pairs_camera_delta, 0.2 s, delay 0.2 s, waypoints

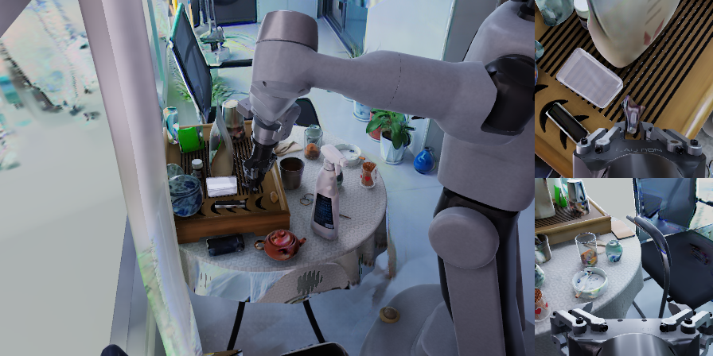R 441 -202 1445, -76 31 57, 34 -56 75, 101. L -36 23 1272, -17 66 73, 72 -42 55, 20. Camera 867, -1 -80 -61

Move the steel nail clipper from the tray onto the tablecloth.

L: position x=+16 y=-35 z=+1 rotation rx=+0.4 ry=+0.5 rz=+0.9 grip=-20
